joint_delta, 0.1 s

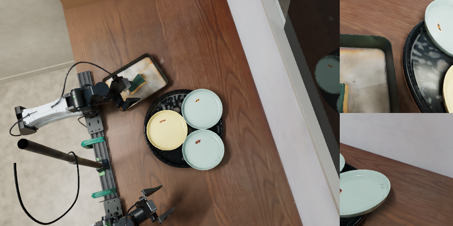R joints 1 0 1 -3 -17 -11, 236 -198 195, 96 29 -4, 29 -94 19, 91. L joints 1 5 10 -31 -1 -14, 213 263 135, 89 6 -45, 17 -96 20, 85. Camera 266 -142 1458, 5 20 -98, 97 -26 0

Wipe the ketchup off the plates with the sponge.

L531625614355447498495
